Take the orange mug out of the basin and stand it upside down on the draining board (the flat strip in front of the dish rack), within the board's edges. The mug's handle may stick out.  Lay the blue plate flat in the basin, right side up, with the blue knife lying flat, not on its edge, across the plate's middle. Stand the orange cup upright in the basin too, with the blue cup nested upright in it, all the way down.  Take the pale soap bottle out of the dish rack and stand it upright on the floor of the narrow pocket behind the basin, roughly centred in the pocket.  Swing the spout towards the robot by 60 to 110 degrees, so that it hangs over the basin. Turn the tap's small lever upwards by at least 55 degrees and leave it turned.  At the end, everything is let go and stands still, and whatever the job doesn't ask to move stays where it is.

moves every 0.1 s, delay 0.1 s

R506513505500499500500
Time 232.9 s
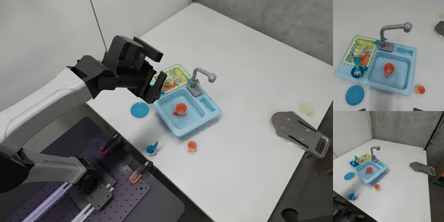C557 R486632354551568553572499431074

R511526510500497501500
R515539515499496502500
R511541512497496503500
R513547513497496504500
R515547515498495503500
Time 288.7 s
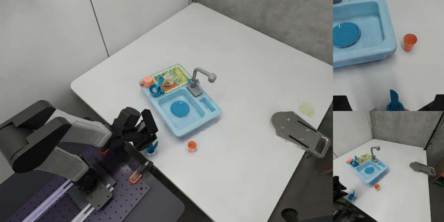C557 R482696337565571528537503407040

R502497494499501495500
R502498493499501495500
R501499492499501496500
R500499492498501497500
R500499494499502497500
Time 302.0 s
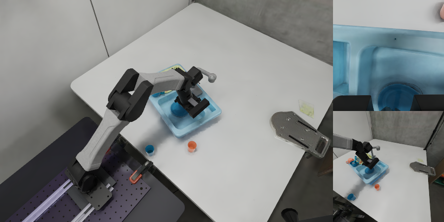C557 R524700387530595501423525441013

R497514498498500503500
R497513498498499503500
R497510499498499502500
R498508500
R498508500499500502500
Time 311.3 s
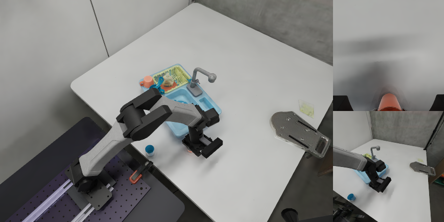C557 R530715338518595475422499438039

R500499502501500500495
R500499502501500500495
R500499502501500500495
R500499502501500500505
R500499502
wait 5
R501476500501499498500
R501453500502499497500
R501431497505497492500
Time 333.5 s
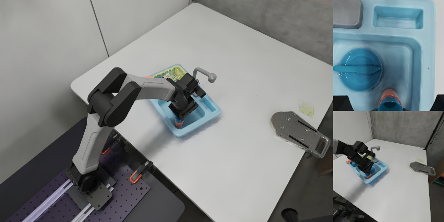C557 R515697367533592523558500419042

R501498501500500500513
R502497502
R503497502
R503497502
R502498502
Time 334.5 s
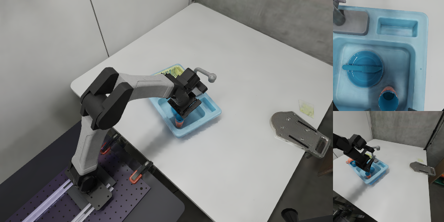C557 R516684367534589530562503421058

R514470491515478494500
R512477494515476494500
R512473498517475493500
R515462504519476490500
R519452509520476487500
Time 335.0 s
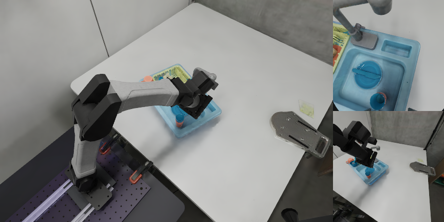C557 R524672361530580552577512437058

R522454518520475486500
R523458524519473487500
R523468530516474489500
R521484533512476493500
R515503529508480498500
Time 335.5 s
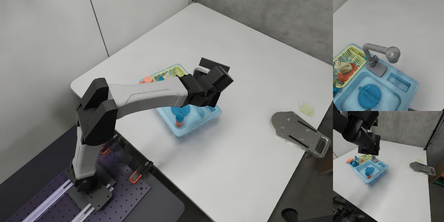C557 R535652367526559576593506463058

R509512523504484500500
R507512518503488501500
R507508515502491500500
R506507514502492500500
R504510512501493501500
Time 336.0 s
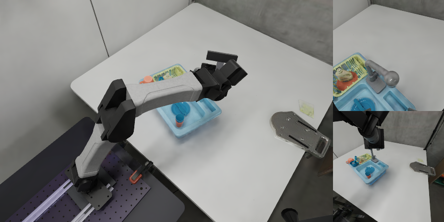C557 R543648375517552584598501479058

R503513510501495502500
R502516509500495503500
R502517509500496503500
R503516509500496502500
R502516508500496502500
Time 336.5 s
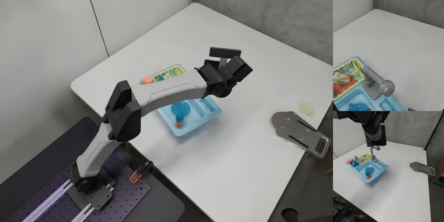C557 R546646378516549585599498483058

R501516507500496503500
R500517506500497504500
R498519505499498504500
R497520504499498505500
R497520503499498505500
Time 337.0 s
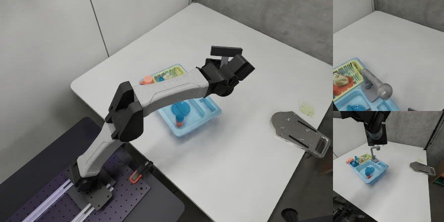C557 R547645379515548586599497485058

R497520503499498504500
R498518503499499504500
R498512502
R498506502
R497503501
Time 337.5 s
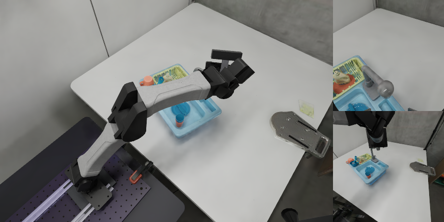C557 R547649379513550586599500485058

R498501501
R498502501
R499502500
hold
hold
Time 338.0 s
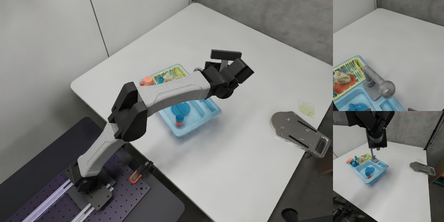C557 R546650380512550586599500486058

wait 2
R501498500
R501498500
R501498500
R501498500
R501498500
R501498500
R501498500
R501498500
R501498500
R502503509
R502507516
R503509521
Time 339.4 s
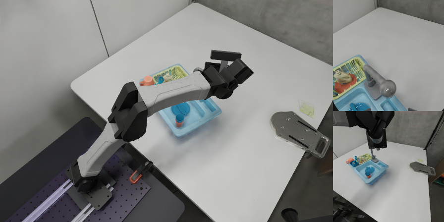C557 R546651380511550586599502486058

R506511522
R510509518
R513504513500502496500
R514499509500503495500
R515498508500503495500
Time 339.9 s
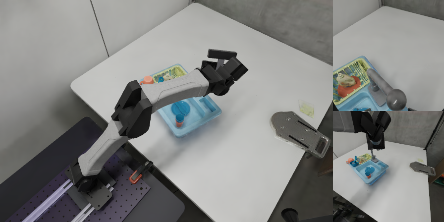C557 R544655387507550586599505489058

R514500509500503495500
R513502509500503495500
R511504507499503496500
R511503506499503496500
R511502504499502496500
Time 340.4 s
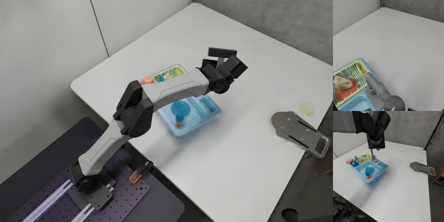C557 R545656389508550586599504488058

R512501503500502496500
R512499503500503496500
R511499502500503496500
R511499502500502496500
R510499502499502496500
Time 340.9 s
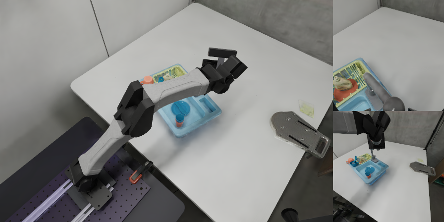C557 R545656390509550586599504488058

R509500502499502497495
R506500500499502498495
R502501500500501499490
R501500500500500499490
R499501500500500500495
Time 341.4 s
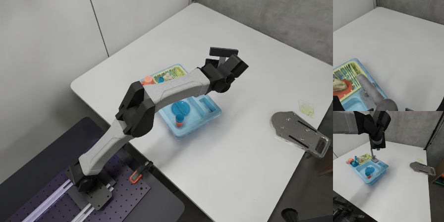C557 R548656390512550586599500486038

R499501500500500500490
R499501499500500500490
R499501499500500501490
R499502498500500501490
R499502498500500501495
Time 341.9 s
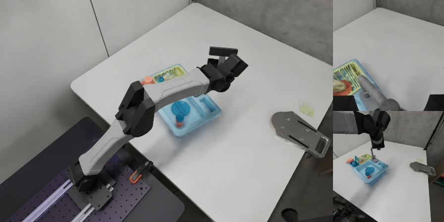C557 R548656391512549586599500486032

R499502498500500501490
R499502498499500501495
R498502498499500501495
R498502498499500501495
R498502498499500501505
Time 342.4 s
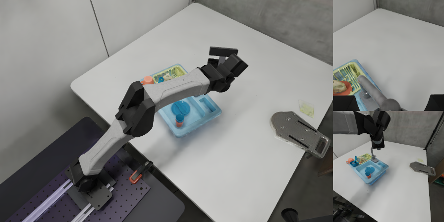C557 R548656391512549586599500486031

R498502498
R498502498
R498502498
R498502498
R498502498
R498502499
R498502499
R498502499
R498502498
R498502498
R498501499
R498501499
R499501499
R499501499
R499502499
R498501499
R499501499
R499501499
R493498498500508500500
R486495497500516500500
R482494495501523500500
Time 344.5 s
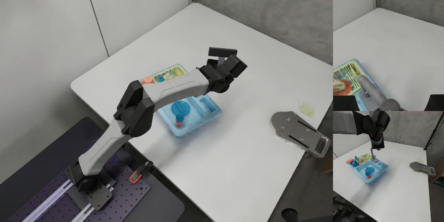C557 R547656389515550585599499483031

R482493498503526500500
R483493501505527499500
R483492502506528499500
R482496502505528501500
R481499502504528502500
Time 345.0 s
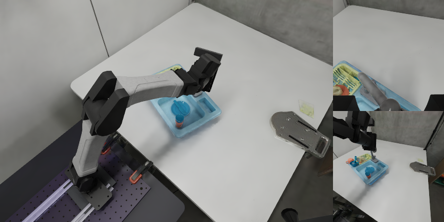C557 R537656385541552575588498453031

R482499505504529501500
R483498507505529500500
R482498509505529500500
R482497509506529499500
R481500509505530500500
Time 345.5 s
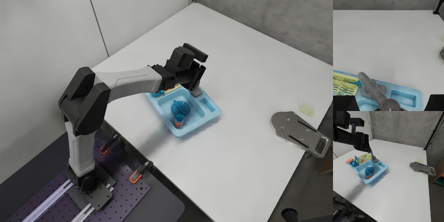C557 R528656386563553557568497427031

R480502507504530500500
R481503510504530500500
R482504512504530500500
R483504514503529500500
R485503516502529500500
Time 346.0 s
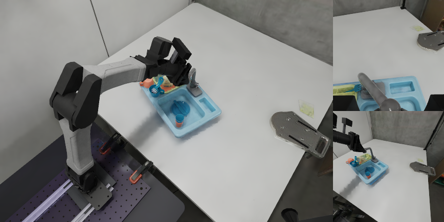C557 R519656389580551531538497408031

R490504512503521500500
R492504510503519499500
R493504510503517499500
R494503511502517499500
R495503509502514499500
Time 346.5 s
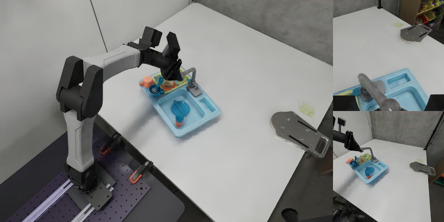C557 R514656393586551510513497401031

R497503508503513500500
R497502508503513500500
R498502509503514500500
R497501509503514500500
R498501507504512499500
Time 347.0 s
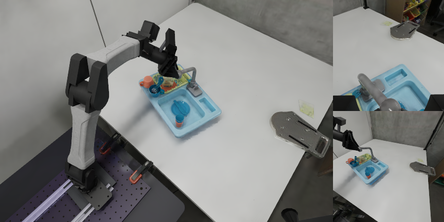C557 R512656396586551497498497400031

R500502504504508499500
R502501503503505499500
R503501503503503499500
R503500504
R503500504
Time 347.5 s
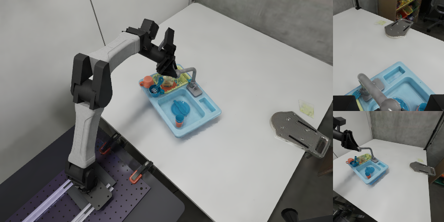C557 R511656397585551492491499400031

R503500504
R503500504
R503500504
R502500504
R502500504
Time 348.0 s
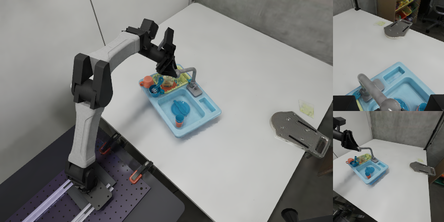C557 R511656397586550491490498401031

R502500504
R502500504
R501500504
R501501504
R501501504
R501501504
R501501504
R501501504
R501501503
R501501503
R501501503
R501501503
R501501503
R501501503
R501501503
R500501503501500500529
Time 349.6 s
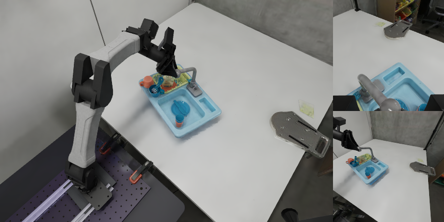C557 R511656397586550490490498401031

R500501503501500500529
R499500501500500501520
R498494498
R498489497
R499489496
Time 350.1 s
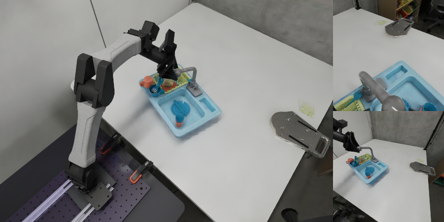C557 R512659399586550491490500400060

R481480500500498500500
R463472504499496501500
R461475513498489503500
R462479522498482505500
R470486524496477506500
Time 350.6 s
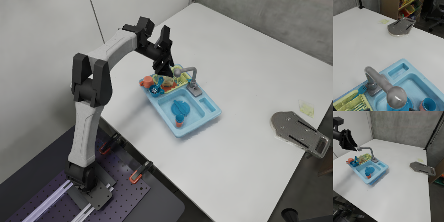C557 R505656402585552495494499400060

R478489525495474506500
R484487528496473505500
R484486531497471504500
R486488531497470504500
R488490532498470504500
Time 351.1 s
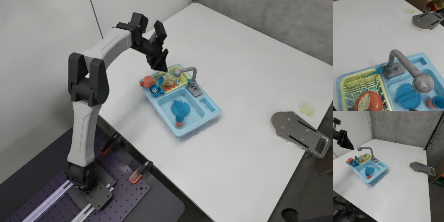C557 R498658411578561513523492403060

R494501527497470505495
R499512524496470506495
R503520520495471506493
R506528517494471506500
R506534518495470506495
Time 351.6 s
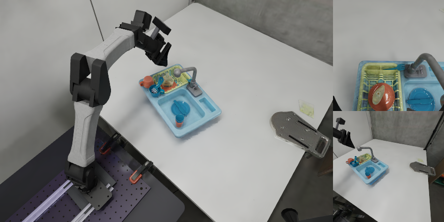C557 R496659418564569535553493416051

R505536521496469507500
R504533520497470506491
R503527519498473505495
R502520517499477503500
R500513515500482502500
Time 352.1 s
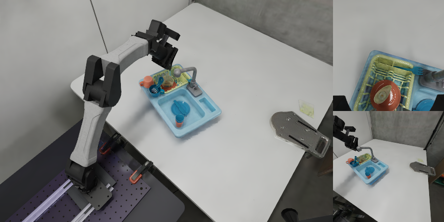C557 R500671422544577547576496435044

R498512512500484501490
R497513509499486501495
R499515507498487501496
R500517506498488501500
R500518504497488502500
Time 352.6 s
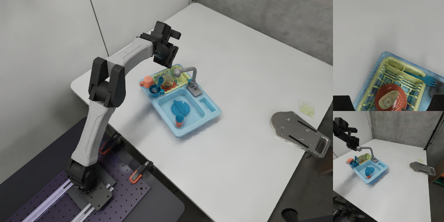C557 R500673426534577555585500448033

R499518501496489502506
R498515500496492501500
R496513496495494501500
R495512495495496501500
R496512495495497501500
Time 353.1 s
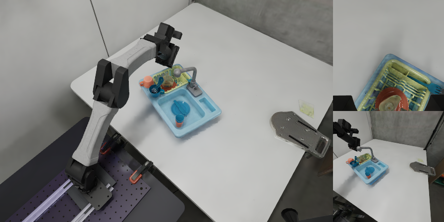C557 R501675427529576558589501455034

R496513495495497501500
R496513495496498501500
R497509496497498501500
R498504498
R498503498
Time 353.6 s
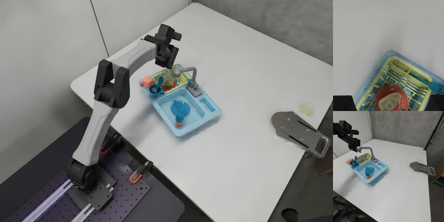C557 R500677426527578556590500457034

R499503499
R499502500
R499502499
R499502499
R499502499
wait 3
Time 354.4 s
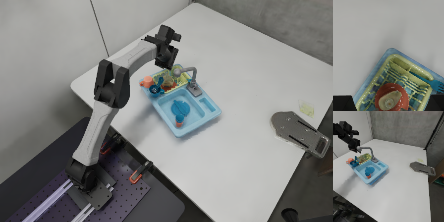C557 R500678426526579555590500457034

R500498501
R501498502
R501498502
R501498502
R501497502
R501497502
R501498502
R501498502
R502507505501501499500
R503514507
R504520508502501498500
R505522508502501498500
R505520508502501498500
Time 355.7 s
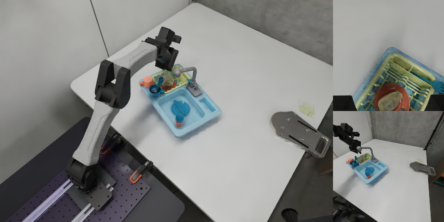C557 R500682426526579555590500457034

R505517508503501498500
R505513506
R503512504
R502511503501501499500
R501512502
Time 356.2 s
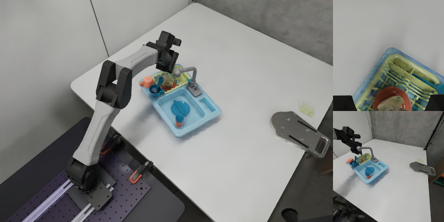C557 R501686428527578557590500457034

R501513501499501500500
R501514500
R501514500
R501510501
R501507501
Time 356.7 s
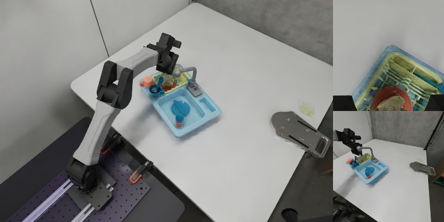C557 R501688428526579556590500457034

R501506502
R501506501
R501506501
R501506501
R501506501499501500495
R501505500499501500495
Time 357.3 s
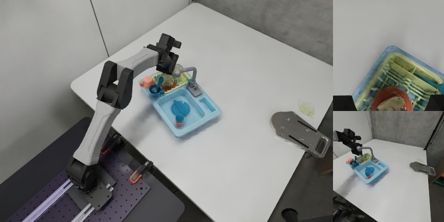C557 R501689428526578556590500457034

R502503500499501500490
R502497501500501500490
R502493502501501499495
R501495500500501499492
R501496500500500500490
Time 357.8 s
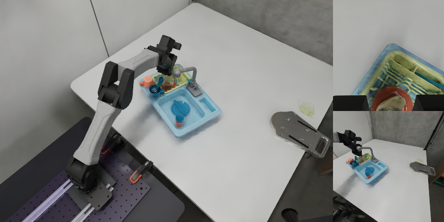C557 R501691428526579555590501457017

R502496500500501500492
R501496500500500500493
R499499498499500500495
R499502496498500500495
R499503496498500500505
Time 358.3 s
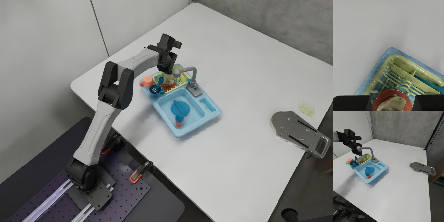C557 R501689429527578557590501457015

R499503496
R499502497
R499502497
R499502498
R499502498
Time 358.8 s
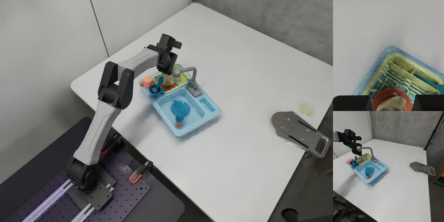C557 R501690428527579556590500457015

R499501498
R499501498
hold
R501497501
R501497501
R501497501
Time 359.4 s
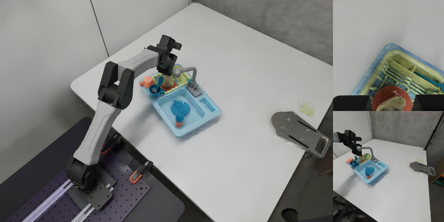C557 R501691428526579555590500456015

R500497501
R501497501
R501497501
R500497501
R500497501
R500497501
R501497501
R501497501
R501497501
R500497501
R500497501
R500497501
R500497501
R500474501
R500452500
R499429499504502500500
R498417499508504500500
R492421489510508501500
R489422485513512503500
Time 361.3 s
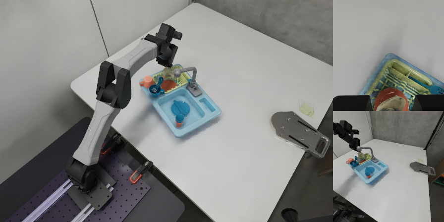C557 R501674428528577557590501456015

R486426480517516503500
R487428481520519503500
R488439479519521502500
R491446478519522502500
R490462474514522502500
